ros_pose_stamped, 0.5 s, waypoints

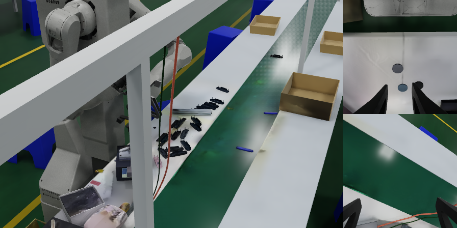R 453 -244 318, 79 1 -61, 32 -86 40, 89. L 246 -67 43, 0 1 -100, -1 100 1, 29. Camera 1150 -1560 1169, -38 78 -49, 90 44 0
right_pose: {position: {x: 0.4527, y: -0.2442, z: 0.3178}, orientation: {x: 0.865, y: 0.242, z: 0.425, w: 0.113}}
right_gripper: {position: 0.0894}
left_pose: {position: {x: 0.2465, y: -0.0673, z: 0.0430}, orientation: {x: 0.004, y: -1.000, z: -0.006, w: 0.000}}
left_gripper: {position: 0.0292}

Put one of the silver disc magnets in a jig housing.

right_pose: {position: {x: 0.4527, y: -0.2441, z: 0.3178}, orientation: {x: 0.865, y: 0.242, z: 0.425, w: 0.113}}
right_gripper: {position: 0.0893}
left_pose: {position: {x: 0.2450, y: -0.0727, z: 0.0330}, orientation: {x: 0.007, y: -1.000, z: -0.002, w: 0.002}}
left_gripper: {position: 0.0297}
